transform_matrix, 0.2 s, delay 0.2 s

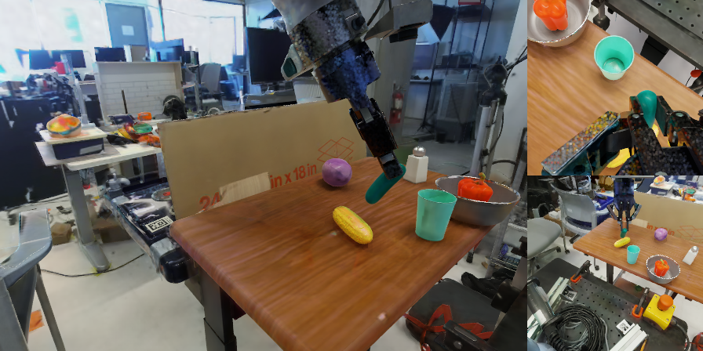R 494 58 117, -38 -31 -87, -65 76 1, 19. Camera 275 431 253, 76 -55 -35, -59 -81 -1
matrix: -0.661 -0.645 -0.383 0.494 -0.566 0.764 -0.310 0.058 0.493 0.012 -0.870 0.117; gripper: 0.019

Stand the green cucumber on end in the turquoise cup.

matrix: -0.519 -0.590 -0.619 0.480 -0.380 0.808 -0.451 0.028 0.766 0.001 -0.643 0.136; gripper: 0.000
